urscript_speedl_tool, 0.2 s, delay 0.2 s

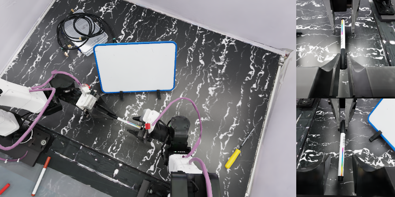R -45 744 136, -91 17 37, 39 4 92, 42. L -127 738 169, 91 15 -39, -40 -2 -92, 13. Camera 822, 1 95 30, 100 -1 0

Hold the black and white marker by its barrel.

speedl(in_tool([0.002, 0.001, 0.001, 0.00, 0.00, 0.00]), a=5) # right
rq_move(255) # right
speedl(in_tool([0.000, 0.000, 0.000, 0.00, 0.00, 0.00]), a=5) # left
rq_move(255) # left
